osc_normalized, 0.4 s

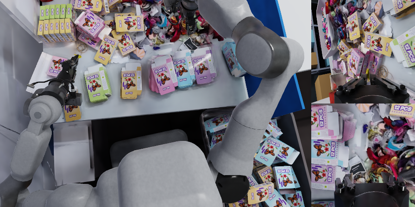R 569 -254 136, -1 -4 -100, 100 9 -1, 69. L 531 192 148, 76 -31 -57, -52 24 -82, 7. Camera 109 -29 1145, 17 -4 -98, -21 -98 0

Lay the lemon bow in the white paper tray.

[-0.004, -0.339, -0.066, -0.209, -0.001, -0.181, -0.58, 0.001, 0.301, -0.071, 0.006, 0.108, 0.327, 1.00]
